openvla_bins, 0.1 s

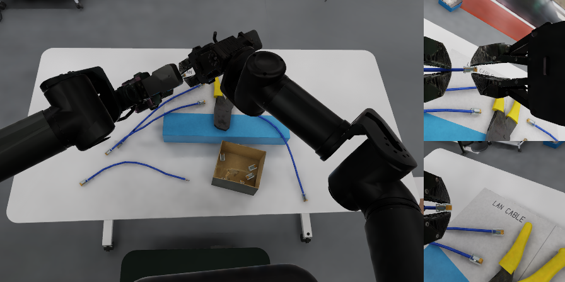R -78 -183 844, -47 1 89, 43 88 22, 12. L -120 -160 831, 31 -33 89, 42 89 19, 4. Camera 862, 6 -40 -92

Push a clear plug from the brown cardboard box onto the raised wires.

126 129 127 130 125 129 0 128 128 128 128 128 128 0
